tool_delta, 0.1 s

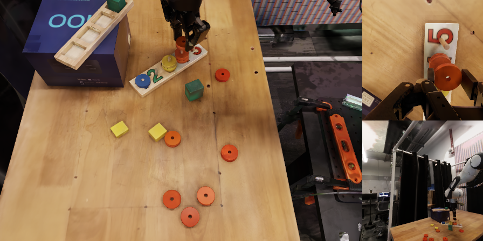R 9 478 454, 1 100 0, 63 -1 -77, 36. Camera 552, 0 89 45, 100 0 0

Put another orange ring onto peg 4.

R499499504501499500464
